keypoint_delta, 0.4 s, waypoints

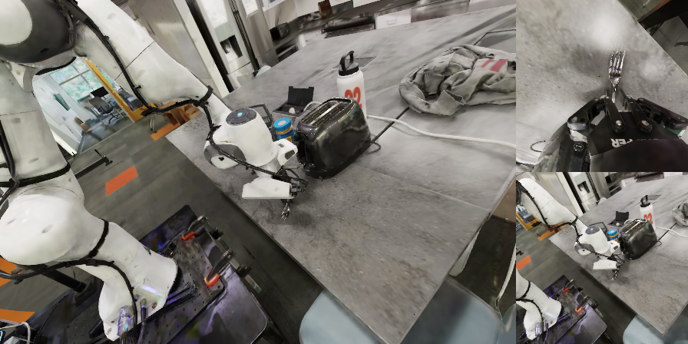R -99 516 495, 4 99 11, -94 0 33, 26. Camera 532, -23 59 78, 93 37 0

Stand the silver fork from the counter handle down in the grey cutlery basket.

R502501501476499509524499493
